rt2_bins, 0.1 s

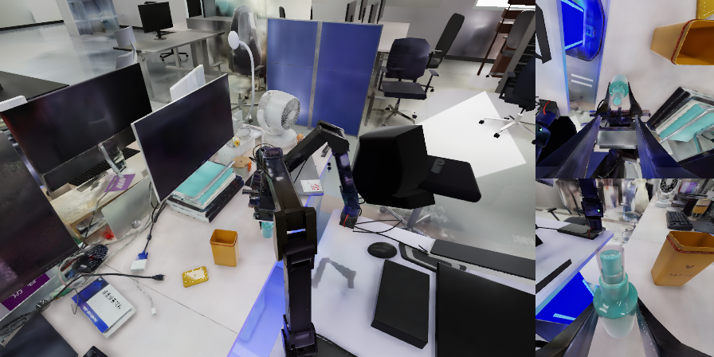R 251 -21 80, -29 86 -41, 94 34 4, 45. L 238 3 198, 12 -15 -98, 94 34 6, 46. Camera -49 594 825, 35 -71 -61, -90 -44 0

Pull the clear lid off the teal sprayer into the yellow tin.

0 128 128 128 128 128 128 255 128 128 128 128 128 128 123
